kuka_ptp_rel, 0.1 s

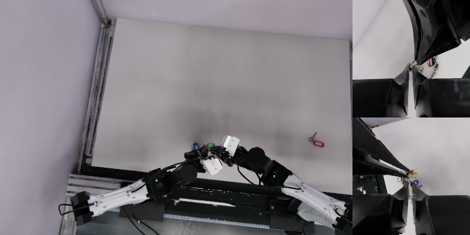R joints 58 73 45 9 -11 -2, 185 55 206, 31 90 -30, 94 -33 -2, 1. L joints -66 43 36 -16 -22 16, 178 87 216, 68 -64 -35, -73 -57 -39, 3. Camera 11 173 1369, 23 3 -97, 11 -99 0

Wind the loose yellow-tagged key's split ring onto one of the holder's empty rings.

R: PTP_REL {A1 -0.19, A2 0.02, A3 0.01, A4 -0.01, A5 -0.11, A6 -0.06}
R: GRIP(0.0)
L: GRIP(0.0)
